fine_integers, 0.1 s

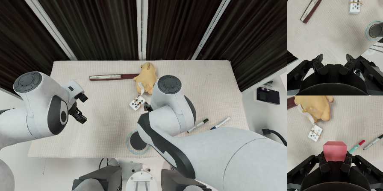R 393 -51 134, -1 0 -100, -15 -99 0, 60. L 360 317 173, 0 0 -100, -65 -76 0, 85. Camera 207 16 848, 36 1 -93, 6 -100 2
39334,-5119,13371,-31289,2282,102,5982,36036,31713,17300,29431,-10967,68,8467

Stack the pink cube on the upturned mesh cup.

35642,-2908,15651,-31312,2480,29,4500,36036,31707,17300,29431,-10958,53,8500
